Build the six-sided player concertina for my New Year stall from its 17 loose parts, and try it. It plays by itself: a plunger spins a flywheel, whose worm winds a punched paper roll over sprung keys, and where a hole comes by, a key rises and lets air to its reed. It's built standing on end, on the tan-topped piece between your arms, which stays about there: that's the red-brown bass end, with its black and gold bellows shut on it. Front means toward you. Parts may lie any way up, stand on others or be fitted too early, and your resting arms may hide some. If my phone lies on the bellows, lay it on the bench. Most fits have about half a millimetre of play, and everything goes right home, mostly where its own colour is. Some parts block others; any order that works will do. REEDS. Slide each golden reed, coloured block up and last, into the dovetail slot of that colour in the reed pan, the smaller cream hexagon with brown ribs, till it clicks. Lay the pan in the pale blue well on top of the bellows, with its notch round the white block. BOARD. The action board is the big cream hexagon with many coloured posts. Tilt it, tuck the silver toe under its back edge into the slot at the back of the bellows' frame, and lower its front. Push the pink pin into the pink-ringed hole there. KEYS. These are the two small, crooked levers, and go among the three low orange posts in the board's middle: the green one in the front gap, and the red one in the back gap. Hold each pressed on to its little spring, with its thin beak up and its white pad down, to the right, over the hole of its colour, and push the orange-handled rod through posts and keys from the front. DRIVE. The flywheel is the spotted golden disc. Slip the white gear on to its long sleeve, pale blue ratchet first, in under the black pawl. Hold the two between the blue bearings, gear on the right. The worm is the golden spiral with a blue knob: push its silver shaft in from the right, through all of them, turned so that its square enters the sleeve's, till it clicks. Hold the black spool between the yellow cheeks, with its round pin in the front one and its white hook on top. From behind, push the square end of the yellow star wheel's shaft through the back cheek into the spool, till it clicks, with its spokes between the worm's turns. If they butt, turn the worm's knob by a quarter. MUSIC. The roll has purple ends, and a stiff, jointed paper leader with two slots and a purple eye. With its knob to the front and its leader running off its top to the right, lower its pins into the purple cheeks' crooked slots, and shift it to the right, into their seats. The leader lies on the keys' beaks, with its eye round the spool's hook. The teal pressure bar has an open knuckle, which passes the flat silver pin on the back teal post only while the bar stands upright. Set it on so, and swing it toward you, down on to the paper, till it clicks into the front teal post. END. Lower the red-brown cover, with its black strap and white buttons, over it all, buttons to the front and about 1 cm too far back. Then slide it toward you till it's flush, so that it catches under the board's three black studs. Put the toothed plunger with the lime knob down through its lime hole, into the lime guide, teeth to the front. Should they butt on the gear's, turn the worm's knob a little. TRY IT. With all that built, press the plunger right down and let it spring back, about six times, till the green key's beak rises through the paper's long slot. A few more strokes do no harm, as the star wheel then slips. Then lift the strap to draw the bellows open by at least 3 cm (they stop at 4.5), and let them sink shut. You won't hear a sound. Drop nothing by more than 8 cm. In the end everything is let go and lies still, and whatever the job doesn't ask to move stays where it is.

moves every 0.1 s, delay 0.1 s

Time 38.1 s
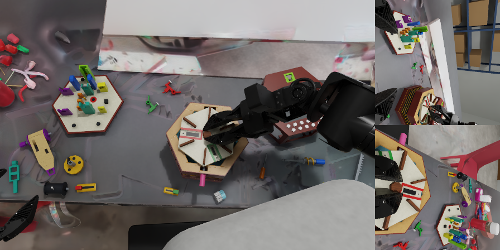C572 R511692309423563490486499599020e619625257 L416666278558530576581494441093e436636165

L530453497507517494500
L532453497506518495500
L534452498506518496489
L536454499506518498489
